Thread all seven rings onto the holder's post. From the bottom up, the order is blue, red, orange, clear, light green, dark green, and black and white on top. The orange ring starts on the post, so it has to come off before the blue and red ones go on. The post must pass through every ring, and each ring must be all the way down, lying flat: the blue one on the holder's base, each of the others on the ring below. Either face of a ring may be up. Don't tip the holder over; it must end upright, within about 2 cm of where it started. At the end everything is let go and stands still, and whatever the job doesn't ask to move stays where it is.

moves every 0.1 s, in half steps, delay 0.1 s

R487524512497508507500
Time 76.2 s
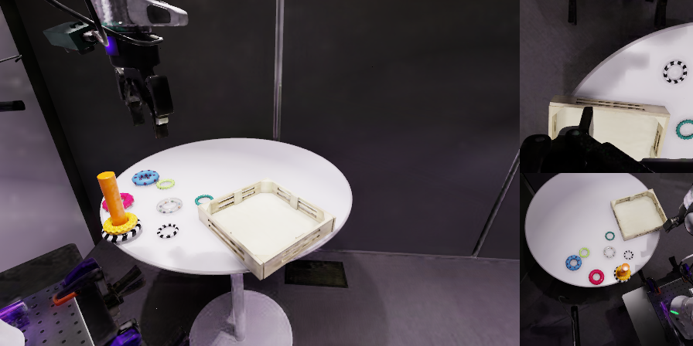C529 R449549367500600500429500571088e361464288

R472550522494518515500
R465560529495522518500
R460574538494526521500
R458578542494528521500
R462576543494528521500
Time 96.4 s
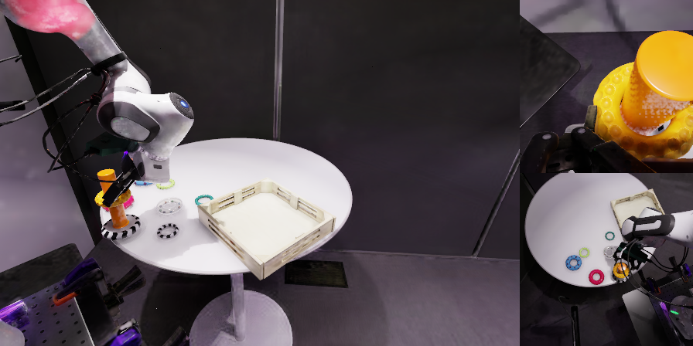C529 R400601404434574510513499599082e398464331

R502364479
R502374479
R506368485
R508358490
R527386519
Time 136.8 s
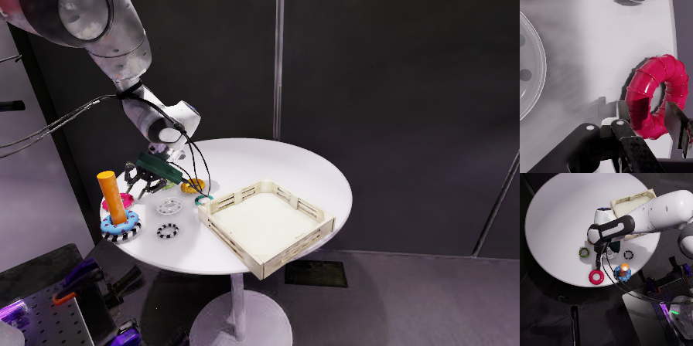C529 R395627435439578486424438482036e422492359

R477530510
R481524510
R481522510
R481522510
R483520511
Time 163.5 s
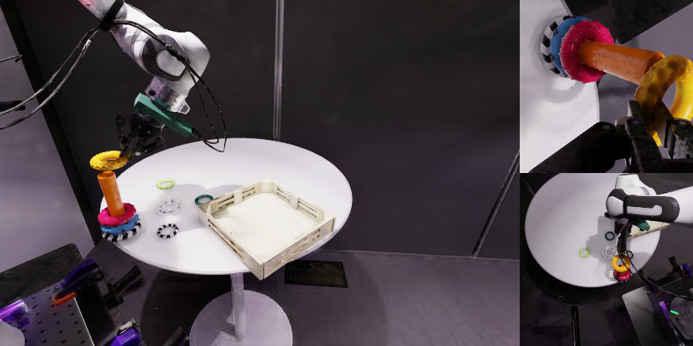C529 R410581410440577478429436470018e404466334

R494502455498496493490
R495498457499496491490
R497494463499498491490
R500492466499498491490
R504490467498498493490
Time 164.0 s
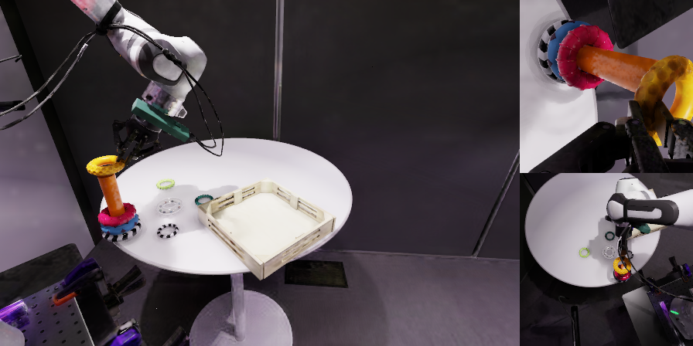C529 R408583408441577477429436469018e403466333

R504488467498500493490
R503488469498500493490
R504488472500500494490
R504490478500498494490
R505492487
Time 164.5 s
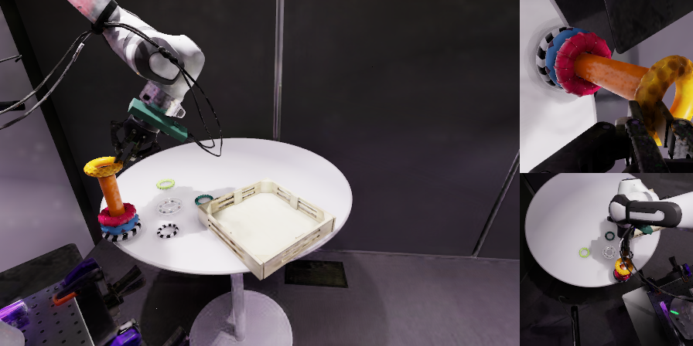C529 R409581405442578477428438469017e401465331

R504496495
hold
R503504503
R502506505
R502506505
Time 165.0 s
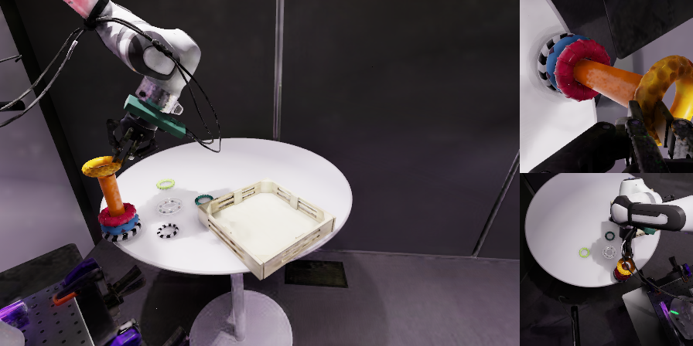C529 R409581404444579476427439469017e399464330

R500504504
R500504504
R500504504
R500502504
R502500505
R502498505
R502496505
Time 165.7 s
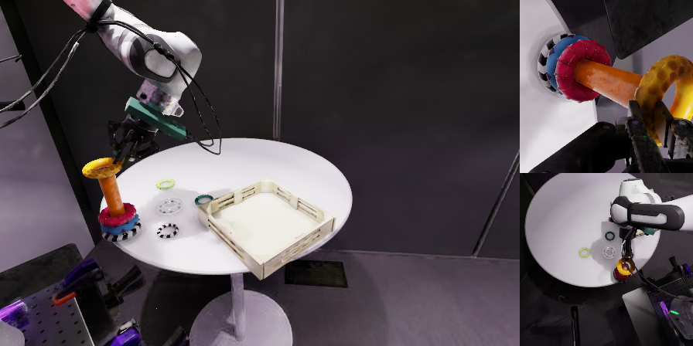C529 R409582404443579476428438469017e400464330

R501496503
hold
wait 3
R499508497
R497516497
R497530497
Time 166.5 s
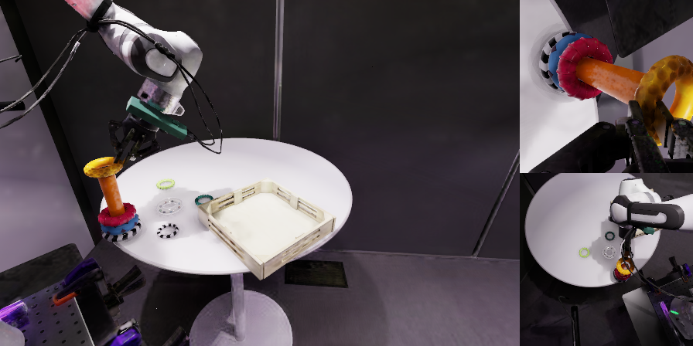C529 R409582404443579476428438469017e401464331

R496540499
R498556499
R496568499
R496586499
R494594498
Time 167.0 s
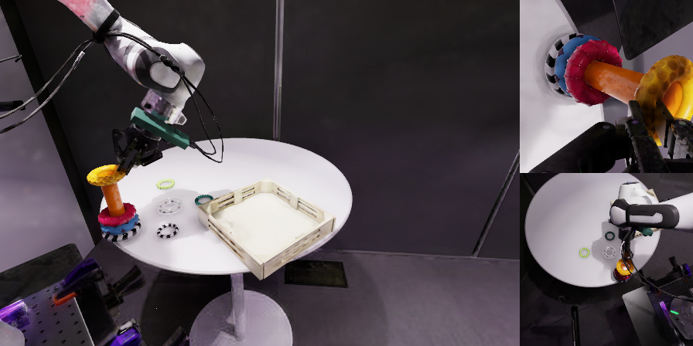C529 R410592405443578476428438469017e405467334

R494584498
R494576498
R494564498
R497556497
R497548497
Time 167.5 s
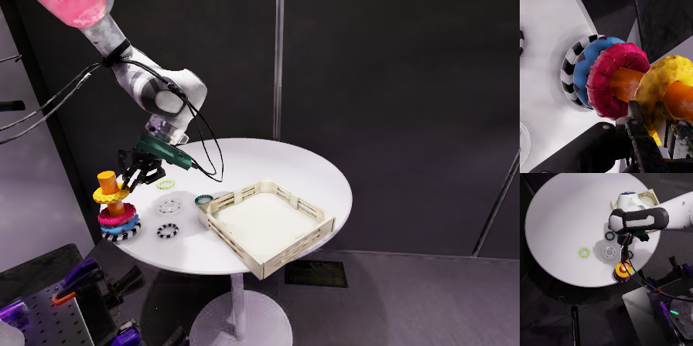C529 R409603405442578476429437469017e411471338

R498540495
R500532494
R500528494
R500526494
R500526494
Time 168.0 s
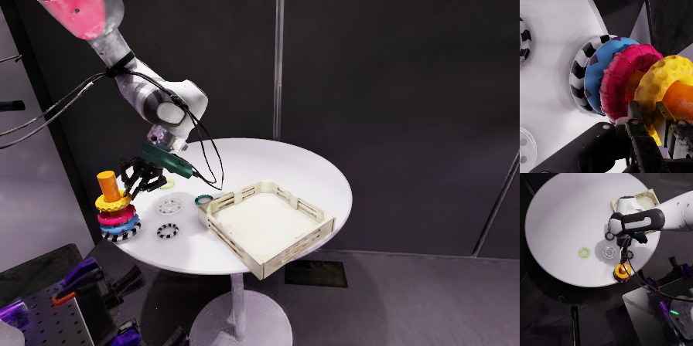C529 R409608405442578476429437469017e414473340

R500528494
R500526494
R498520493
R498516493
R500510494
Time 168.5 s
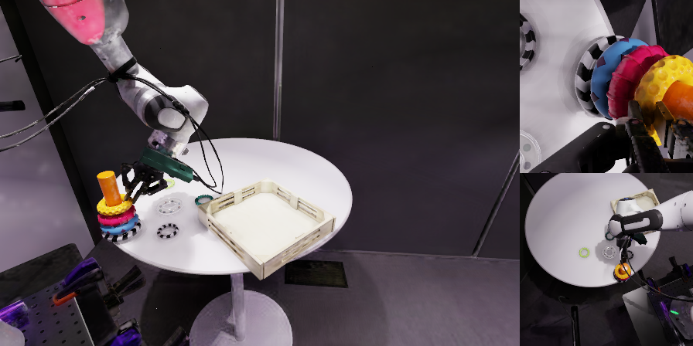C529 R409611405442578476429437469017e415474341

R500508494
R500508494
R500508494
R500506494
R498504493
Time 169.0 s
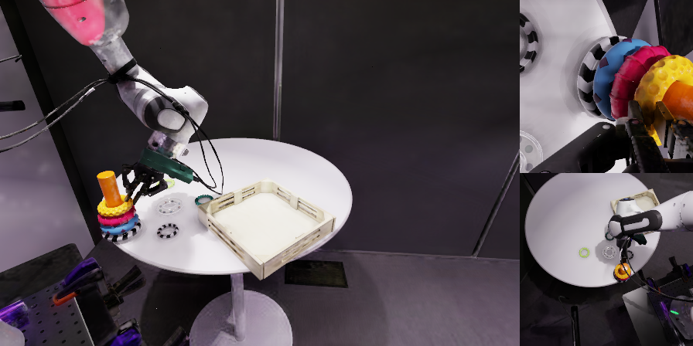C529 R409612405443578476428438469017e415474342

R500500496
R500498496
R501496498
R501496498
R501496498
R500496500
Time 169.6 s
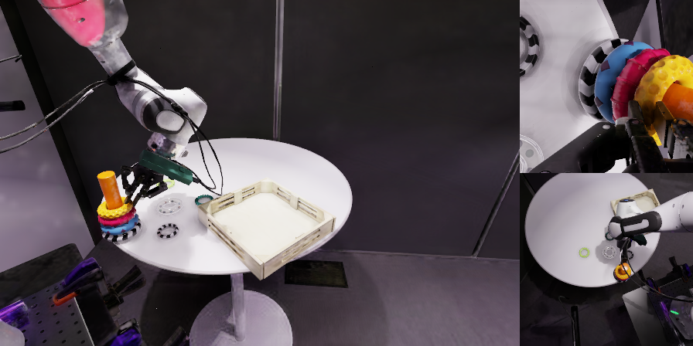C529 R409612404443579476428438469017e414474342

hold
hold
hold
hold
hold
R499500502500502500516
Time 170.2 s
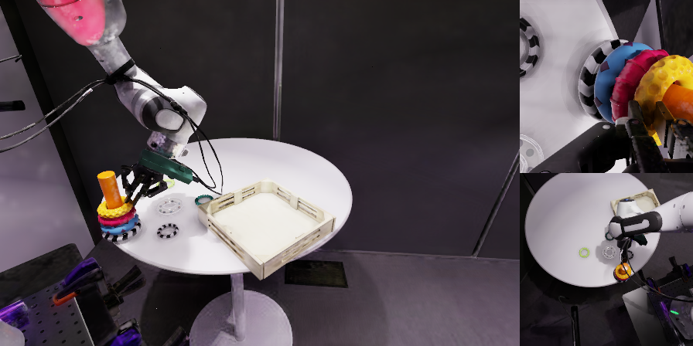C529 R409612404443579476428439469017e414474342

R503500503500502500516
R520494510500502500516
R536490518500500500507
R558482533499500497540
R575476544495498496540
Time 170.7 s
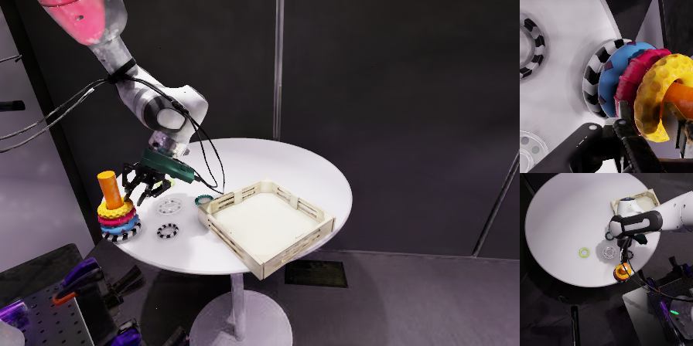C529 R412611406444580478426440469036e414474342

R563484552487492484540
R545498560478490472540
R523522562472490461533
R508538563469490458523
R507550560468490455513
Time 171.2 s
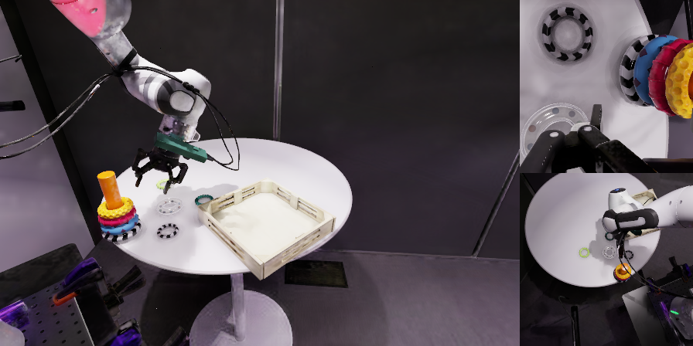C529 R420609415461587469419452467085e413477347

R514558559469490454500
R521560557469492452500
R525562557469494452500
R525562557467494451500
R526562555470494450500
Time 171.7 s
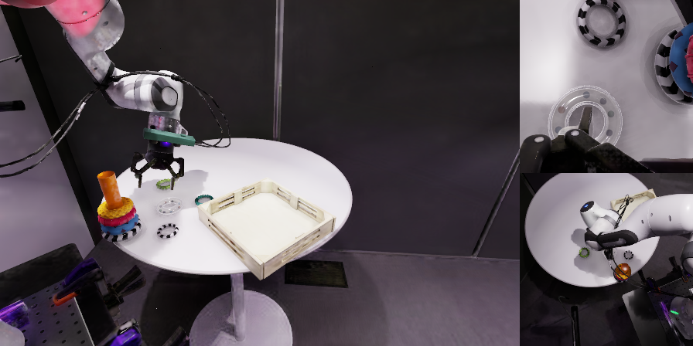C529 R421617425494588453410475464089e408486361

R524550544476498463500
R524548539479500466500
R528540534481500467500
R528536532481500467500
R523534528483500472500
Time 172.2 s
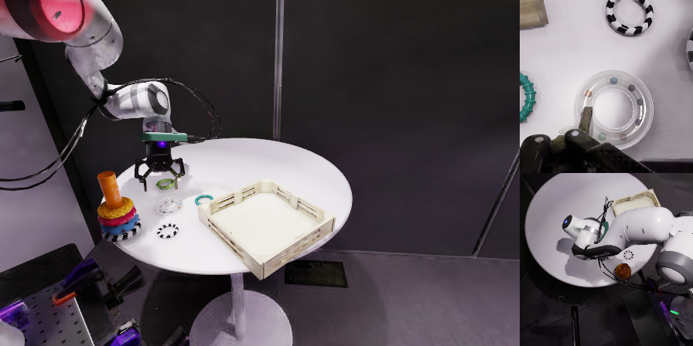C529 R423623432513583445409488461089e403496371

R518534520486502475500
R520534514487502478500
R523534507488504480500
R522534504488504480500
R523534502488504480500
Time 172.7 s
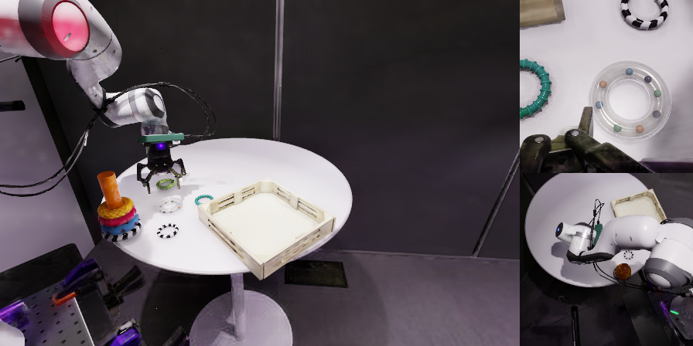C529 R424626434521579442409494460089e400501376

R519532501490502481500
R515526501491504486500
R513520499492504488500
R513514499493504491500
R513512499493506491500
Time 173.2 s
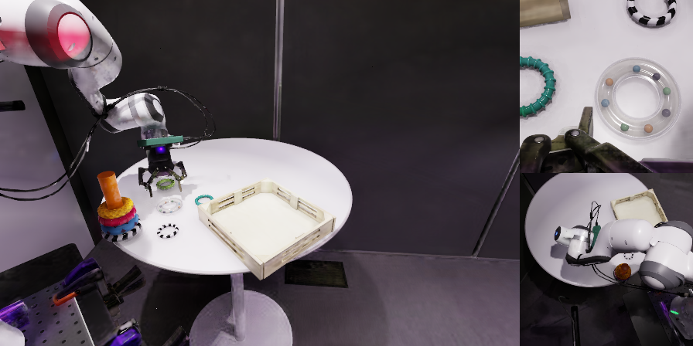C529 R424628434524577441409497459089e399505378

R514512497495506492500
R509514499497504492500
R506514500498502495500
R503508499
hold
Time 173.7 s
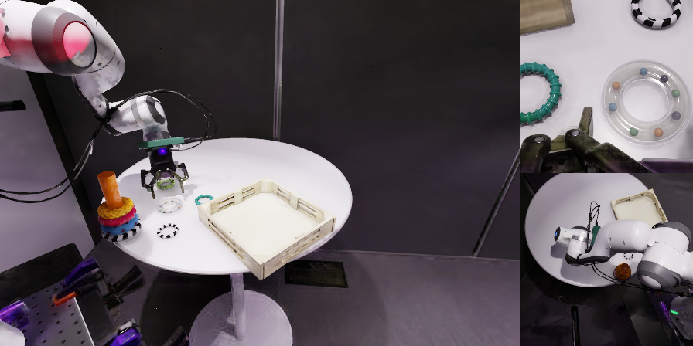C529 R426630434526574439408500461089e400508379

R497496501
R497494501
R498494499
R499496497
R500496496
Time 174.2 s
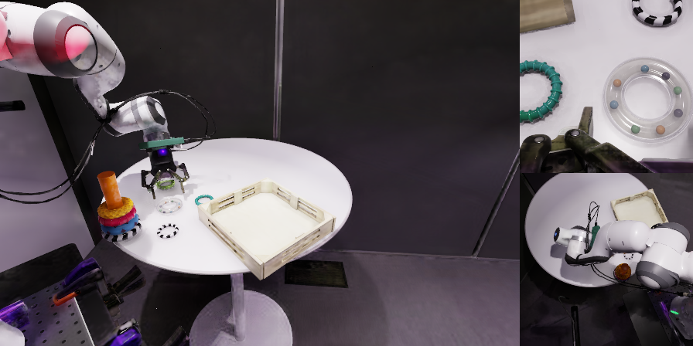C529 R426630435526574439408500461089e399508380

R500496496
R500496496
R500496496
R500496496
R500496496
R500498496
R498498495
R500500496
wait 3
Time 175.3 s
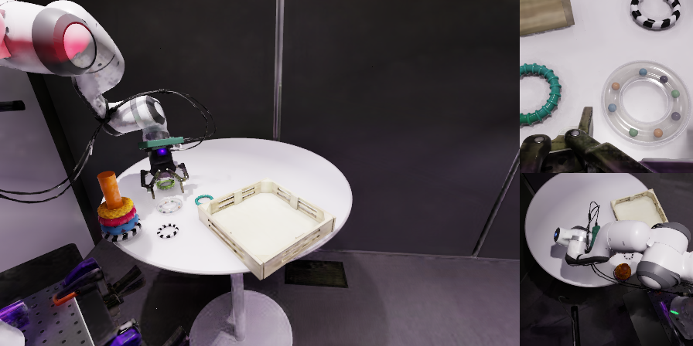C529 R426630434526574438408500461089e399508379

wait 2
R501516498
R500528494
R500536489
R500534494
R503530493
R505526493
